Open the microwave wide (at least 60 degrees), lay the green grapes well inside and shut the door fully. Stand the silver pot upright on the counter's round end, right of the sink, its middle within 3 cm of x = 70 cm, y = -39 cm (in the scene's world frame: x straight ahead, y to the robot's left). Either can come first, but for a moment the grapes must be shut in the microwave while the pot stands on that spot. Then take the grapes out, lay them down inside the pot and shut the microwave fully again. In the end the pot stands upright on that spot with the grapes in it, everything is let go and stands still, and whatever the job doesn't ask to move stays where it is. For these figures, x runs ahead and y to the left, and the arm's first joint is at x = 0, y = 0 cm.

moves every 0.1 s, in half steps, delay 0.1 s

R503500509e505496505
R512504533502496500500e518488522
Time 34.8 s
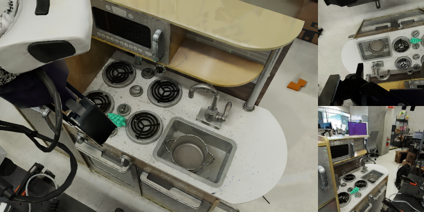C559 R473593300520598510424509564085e385528200

R526510572506494501500e540478546
R540518617510488502500e567468577
R552532662513486504500e594462612
R564550695513482504500e614464645
R574572721515482505500e627474673
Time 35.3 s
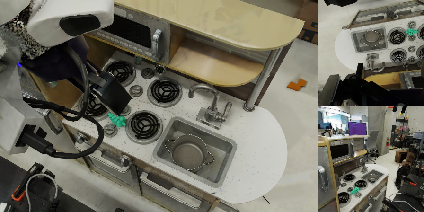C559 R478596318520596517421505561085e394525212

R577594736516482503500e633492695
R577616739514482502500e633514707
R558590673510488502500e596520656
R553600670510488500500e588538654
R545608669511488498500e578554652
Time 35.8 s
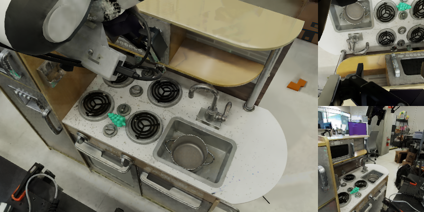C559 R489615354517595527416500554085e413525241

R540622674513488496500e573568658
R535638667511488494500e567582658
R533636646509490494500e555586644
R528614615507492493500e542578615
R524576580505494495500e526558580
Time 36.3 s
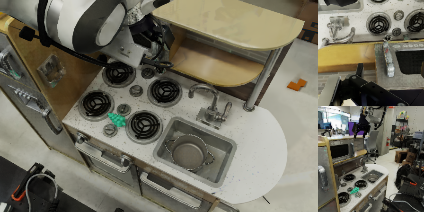C559 R492640380518593534413499549085e423535263

R520534548505496495500e514536545
R515504527
R512490514
R507488507
R505492505
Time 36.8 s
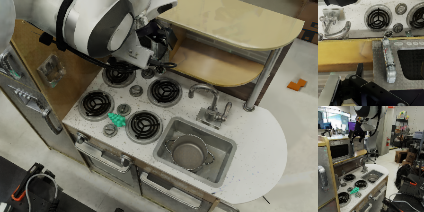C559 R495644386519592535412500548085e426541271

R502498502
hold
hold
hold
hold
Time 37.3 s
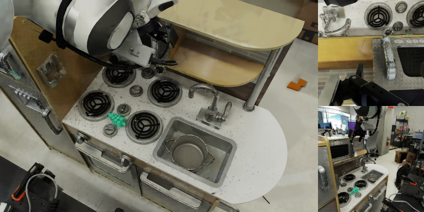C559 R495644386519591536412500547085e426541271

hold
hold
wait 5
R505540519500500500466
R511582539500498500466
R513590541500498500465
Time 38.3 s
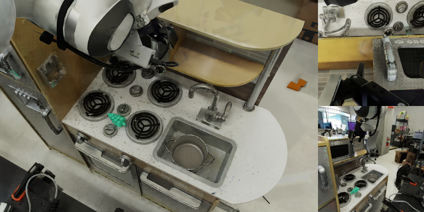C559 R495647387519591536412500547073e427543273

R515580543500498500474
R512550535500500502476
R509522530502500502485
R506502523502500502485
R503496517502500500492
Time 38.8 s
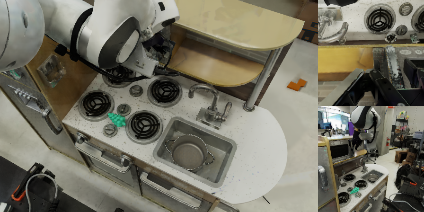C559 R497659391519592535412501547038e429549279

R502494513502498502488
R500496510502500502495
R499498508502500502490
R499500508502500502495
R499500508500500502490
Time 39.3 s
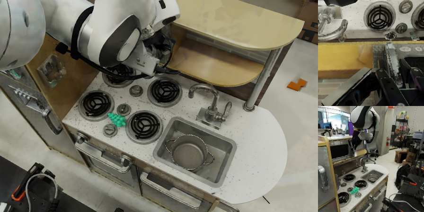C559 R497658392519591536412500547020e430550280

R504500503500500502494
R504500501500500502482
R504502503500500502482
R491502484495506503482
R480502466493512505490
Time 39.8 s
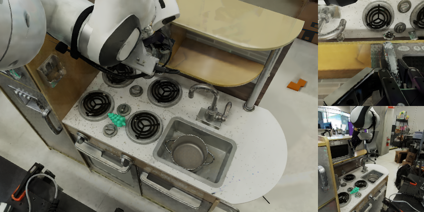C559 R497658392519591536412500547019e429549280

R456502437488522508490
R433502411482530511490
R408502388479536513490
R390502378479536513490
R374502378481536513490
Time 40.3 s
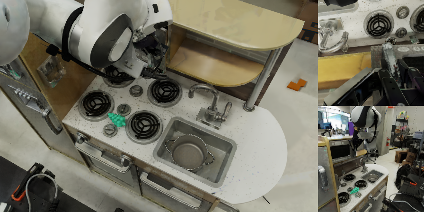C559 R491658384520593529420499560019e424545277

R363502380481536513490
R354500388484534511490
R348500397486534510490
R341500410490532508490
R337500422493532507490
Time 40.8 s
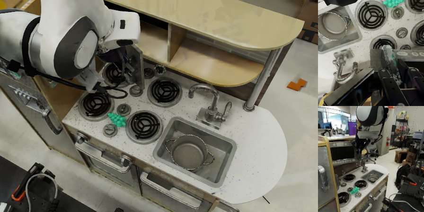C559 R474658370521596518436500577019e414536269

R335500434495530503490
R331498445498530502490
R331498459502530498490
R333498470505528497490
R338498485505528493490
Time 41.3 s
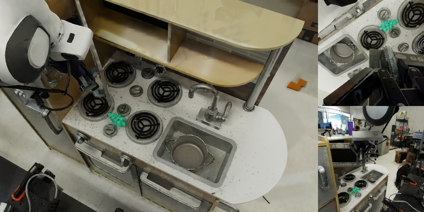C559 R451658361525596511455501589020e406531262

R348496495508526491490
R375496504508522489490
R401496509508516489490
R441496510507510493490
R470496507505504495490
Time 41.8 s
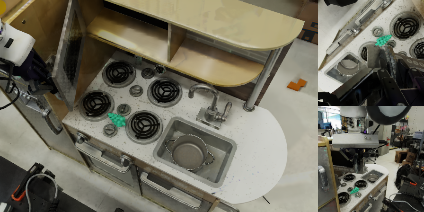C559 R429659360530595510469500595021e401529259

R491496504
R497494504
R497494504
R497494504
R497494504
R497494504
R497494504
R497494504
R497496504
R499494504
R499494504
R499494504
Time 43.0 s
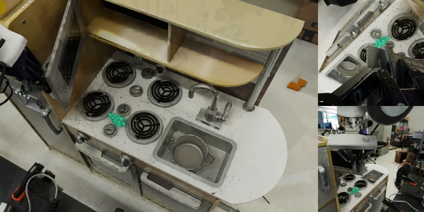C559 R428659360531595510469500595021e400529259

R500496502
R500496502
R500496502
R500496502
R502496502
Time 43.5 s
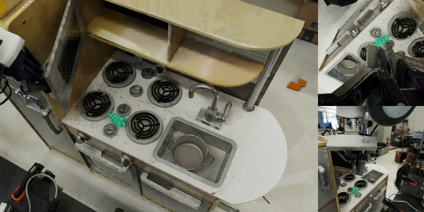C559 R427659360532594510469500595021e399529259

R502496502
R500494502500500500514
R500494502500500500514
R500494502500500500516
R502498498500500500510
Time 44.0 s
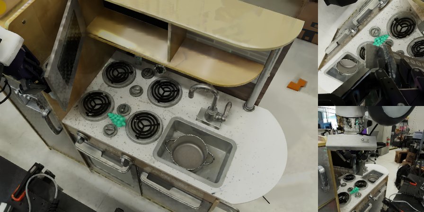C559 R427657362533594512468499595035e399529258

R484504477495486507500
R462504463489470514500
R442502451486458522500
R425500442485454528500
R429496434484450530500
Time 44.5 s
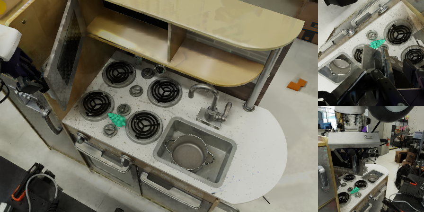C559 R421657360526596511452503588037e400528256

R437494430484450530500
R480494421485448526500
R518494414484448521500
R566494402485446518505
R594492395483446515505
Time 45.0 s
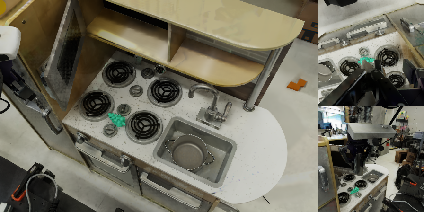C559 R419656352511599509425502566038e404525248

R612490388483446515505
R612488388483446515500
R606492395485446516500
R601496404487444516500
R587512434495444515500
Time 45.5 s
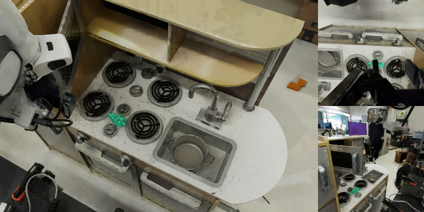C559 R444654336505600502406504535043e410524241

R578526461501444514500
R564546497512446512506
R560564529519448509506
R559580555525452507506
R565588569526454503500
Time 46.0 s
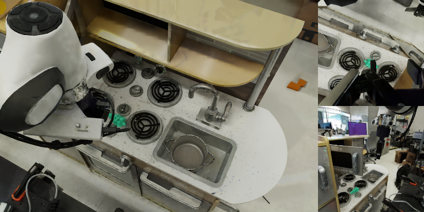C559 R456658335494599512400494499050e412526246

R568594575526454501500
R569596580528454501500
R569596581528454503500
R571596582530454505500
R564600583529452509506
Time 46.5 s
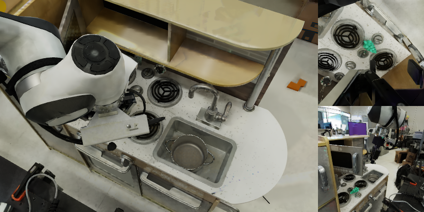C559 R467672348488595527405497468051e416535266

R556604583528452513506
R544616583523450518507
R536628584518450522500
R521640577512450524505
R511650573505452527500
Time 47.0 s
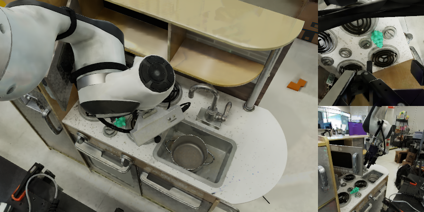C559 R476689361471590531422496438060e430552281

R505648562499456526505
R504640556498460524500
R504618545498468522500
R503598539498474520500
R503566527501484516500
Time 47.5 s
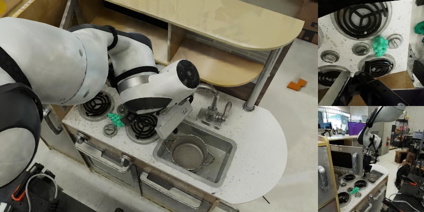C559 R476710369455587519441486421066e440575291

R503540517502492513500
R501522508502498511500
R496512501502500511500
R492508497502500511500
R491510494500502510500
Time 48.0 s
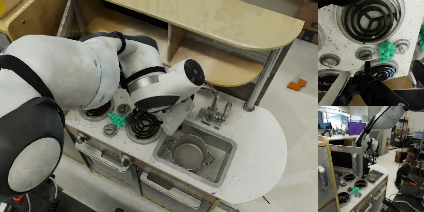C559 R477714372452586517444486418066e443584293

R493512493501502508500
R497510495
R496506497
hold
R498498502
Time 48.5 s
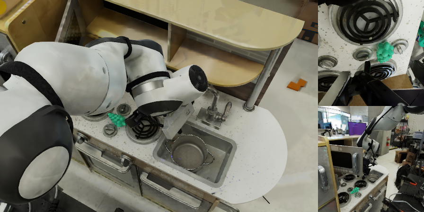C559 R477716371449584518444484419066e445585292

R498496502
hold
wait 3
R486522510496502499500
R473546524492504501500
R461568536487506502500
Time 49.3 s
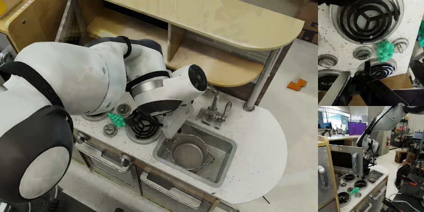C559 R475716372449584518444483419066e445587292

R468562533488506500500
R469566525490506498500
R471564513494506499500
R476560510496506497500
R480556509499506496500
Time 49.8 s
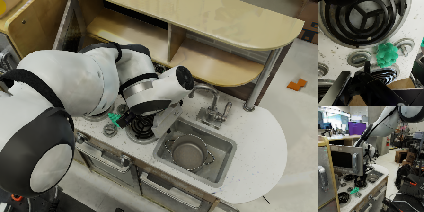C559 R467727374447584513445478419066e443594295

R488548512499508496500
R490540512501508494500
R496532513501508494500
R498526514501508494500
R500522512501506496500
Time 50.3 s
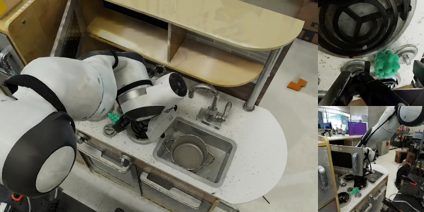C559 R464732374447584513445478420066e442598296

R500518512501506496500
R504516513501508496500
R504514513501508496500
R506512513501508494492
R506512513501508494491
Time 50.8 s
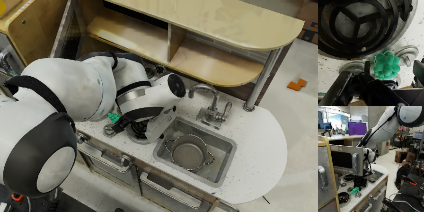C559 R463733374447584513445477420064e442598296

R506512513501508496483
R502510511501506496490
R501508508500504498460
R501506506500504500460
R502502502500502500460
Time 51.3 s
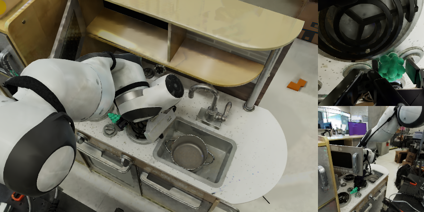C559 R463735375449585514442479421036e442599296

R502500500500500500465
R502500498500500500467
R502500498500500500467
R509474496500500500467
R515448495
R530406489
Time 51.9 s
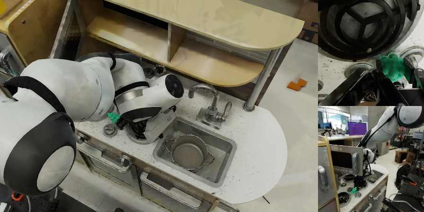C559 R464734376449585515442479421034e442598296

R542370481
R529384475
R508412465497496506490
R491450460495496507490
R481476458493494507490
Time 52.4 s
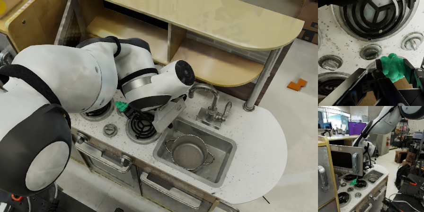C559 R472720379452585519439483422034e443590295

R479484460493494505490
R482482464493494505490
R485480473495494505490
R489480482497496504490
R496486491
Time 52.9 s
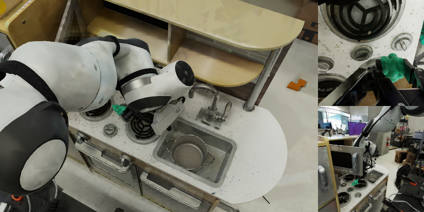C559 R470718374449585515442479421034e443587294

R499494496
hold
R500506500
R502506502
R503506505
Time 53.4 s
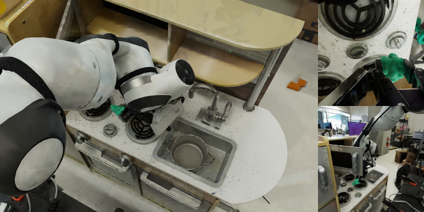C559 R469717373449585515442478421034e443585293

R503504505
R503504507
R503504507
R503504505
R505504505
R505506505
R502472502509516496490
R498440500516532493490
R491406496522546490490
R481380482524552490490
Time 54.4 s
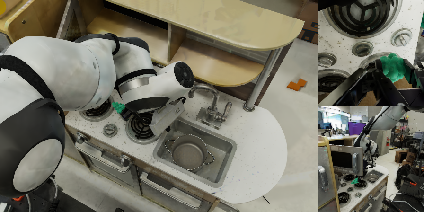C559 R471714376453585525433485427034e442579291

R478364474524554492490
R477358467522556492490
R490356476519558493490
R502356486519558495490
R519354506516558499490
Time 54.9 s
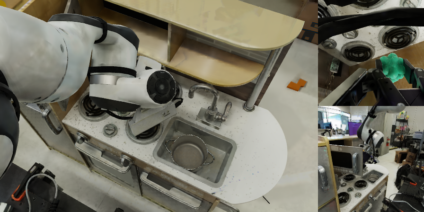C559 R471690379471580552412499453034e437558283

R535352523516558503490
R544358538515560505490
R548364551517562507490
R544410571521556508490
R540454593523550508490
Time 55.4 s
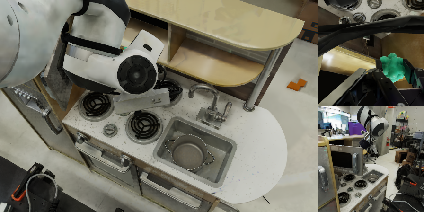C559 R478664389491572569401502485034e433549277

R538506606525542507490
R540544617524534502490
R541568619522530500490
R543578622520528500490
R536574602513522498490
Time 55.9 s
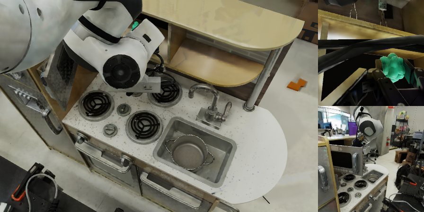C559 R483665408503558581400498505033e434557283

R530566583507516497490
R523546553501512496490
R519526532499510496490
R515514517499508496490
R513508508499508496490
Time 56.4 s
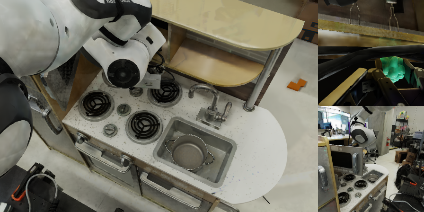C559 R485672418506555583400498509033e436570291

R509508504498506498522
R506510501496506497522
R502512500496504497526
R498510502498504500519
R494486464496500499512
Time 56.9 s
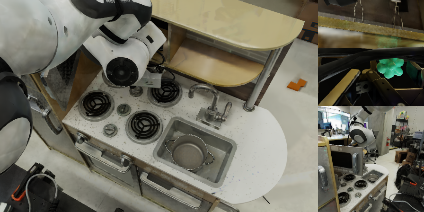C559 R486673419509556583401499512057e435569291

R490460429496496499500
R481438381484486501500
R466420341473476503500
R446418313462472505495
R425422297458472509495
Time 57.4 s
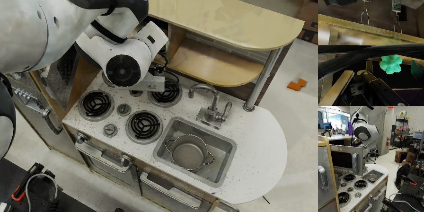C559 R488667405506564576400503505059e433559285

R400448289455484512493
R385474282452494516500
R382494277450504515495
R386504276449510513500
R388504278450514509495
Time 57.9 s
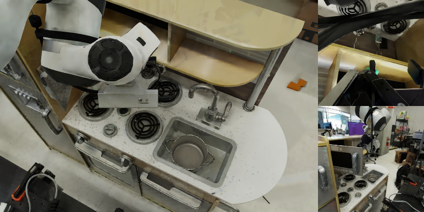C559 R477662375501583556400500502050e424539269

R391502283450516509500
R393500283452516508495
R395500284454518508500
R385500290454522510495
R376500299455526512500
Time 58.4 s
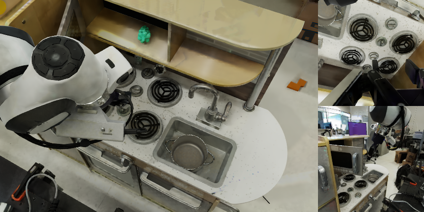C559 R464663344505595529401502512044e414528254

R357492360463538512500
R344482419472548511500
R338474485482554507500
R338474528489558504500
R352478544491558503500
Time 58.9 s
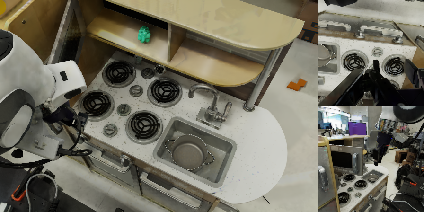C559 R438661337505599516408498539041e408524242

R367480551489558502500
R391484549488554500500
R408490546488550498500
R431498534489542496500
R447504523489534496500
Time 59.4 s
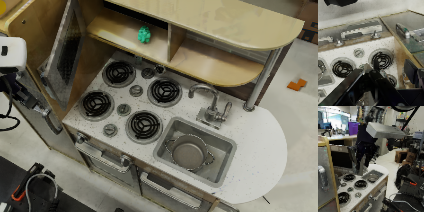C559 R414655351506599515425495566041e404524245

R475508504487524496500
R494510487487514496500
R508510477487508494500
R512510470487506494500
R512508468489504494500
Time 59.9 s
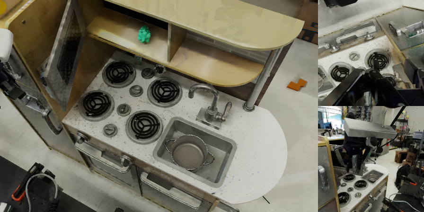C559 R409655355506599514431494572041e404525249

R512508466489504494500
R509506471491502494500
R506502479492502497500
R504498487
R503496492
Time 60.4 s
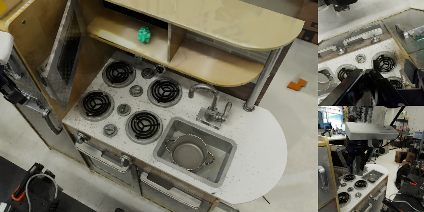C559 R410657352509599508432500573041e404525249

R503494496
R500494498
R498494498
R498496498
hold
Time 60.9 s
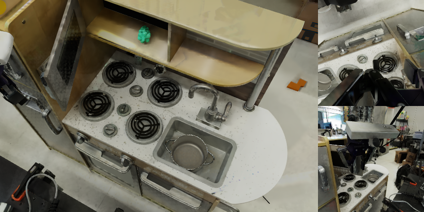C559 R411656352509599508432500574041e404525249

hold
hold
R500504498
R500504498
R500504498
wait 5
R514502511505512495500
R531504520508524489500
R544506528511534484500
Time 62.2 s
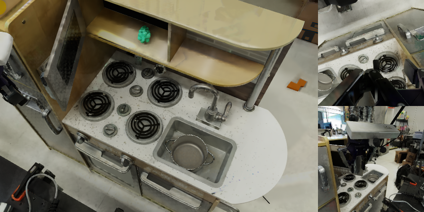C559 R412656351512599508436501576041e404525249

R550508538513538484500
R551510546513540484500
R550512552515542484500
R549514556513542484500
R547516555513542482500
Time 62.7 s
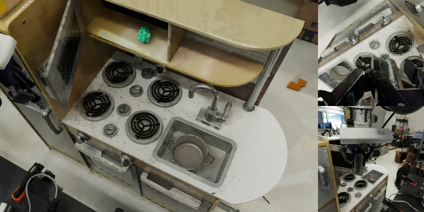C559 R422656355526596511457501590041e405526251

R557516545508524491500
R569514533502506498500
R593510523497488504500
R612508520497476508500
R621508526496470511500
